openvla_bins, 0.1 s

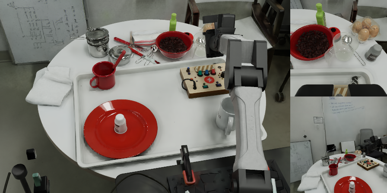R 250 -162 1284, -12 -16 98, 99 -13 10, 0. Camera 947, 0 -69 -73

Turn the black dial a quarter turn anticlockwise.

129 129 127 128 132 133 53
